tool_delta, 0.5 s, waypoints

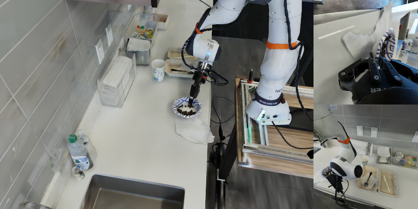R 185 954 899, -33 63 -70, -30 -77 -56, 15. Camera 994, 0 73 68, 100 0 0

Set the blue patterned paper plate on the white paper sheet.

R495488509502497499501
